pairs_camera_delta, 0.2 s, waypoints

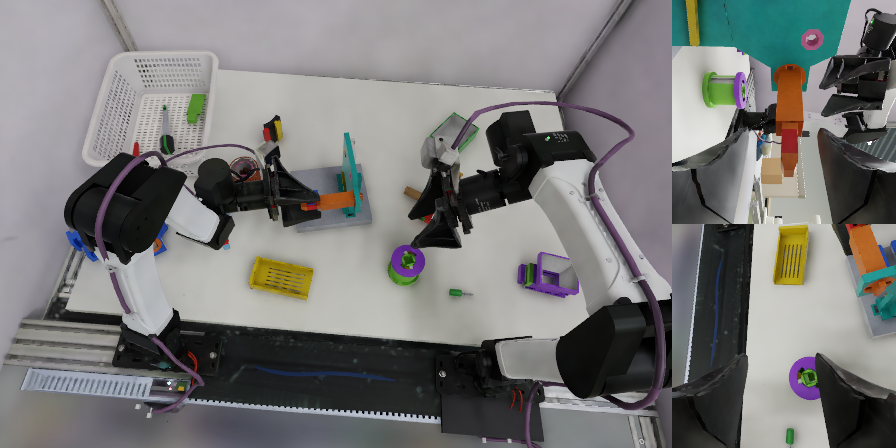R 132 4 682, -89 26 38, 6 -76 64, 57. L -43 -40 799, 99 -13 8, 1 -48 -88, 57. Camera 829, 1 -46 -89

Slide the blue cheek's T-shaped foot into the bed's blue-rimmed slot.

R: position x=+0 y=-1 z=+0 rotation rx=-0.3 ry=+0.5 rz=+0.0 grip=+1 | L: position x=-15 y=+4 z=-8 rotation rx=+1.2 ry=+0.5 rz=+0.5 grip=+1
